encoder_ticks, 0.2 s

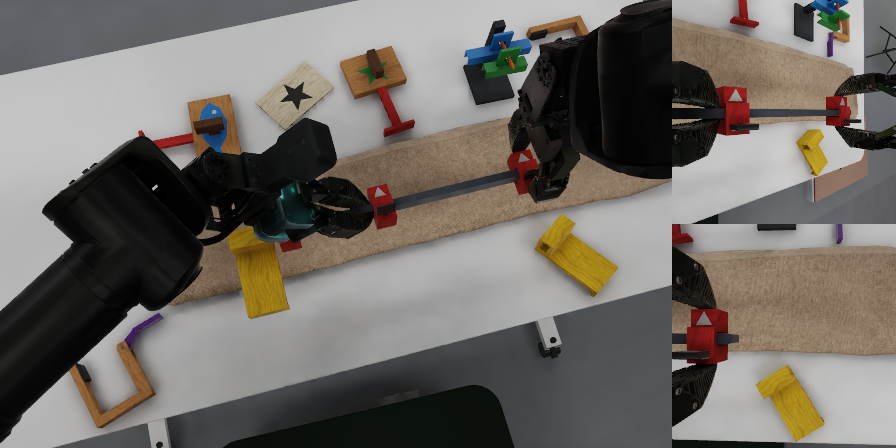R joints -117 -45 134 -109 137 -47 -42, 441 -265 131, 0 -4 -100, -100 -1 0, 50. L joints -53 36 -66 -102 29 38 -43, 436 -48 126, 1 -72 -69, -100 -1 0, 10. Camera 170 50 856, 33 -8 -94, -23 -97 0
719,1539,3574,802,3608,1516,1566,50,1442,2462,1303,888,2379,2484,1558,10

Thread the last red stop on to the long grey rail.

732,1565,3550,801,3586,1494,1579,66,1442,2462,1303,888,2379,2484,1558,0
